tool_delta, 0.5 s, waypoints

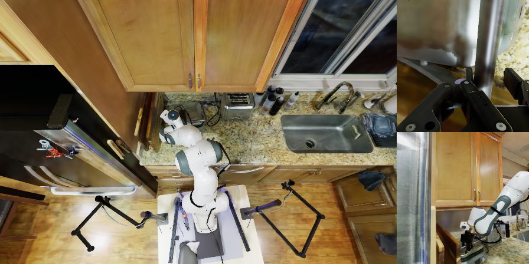R -212 1259 722, -17 93 32, 14 35 -93, 40. Camera 1436, 0 89 47, 100 0 0

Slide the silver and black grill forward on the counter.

R506497467500499499508
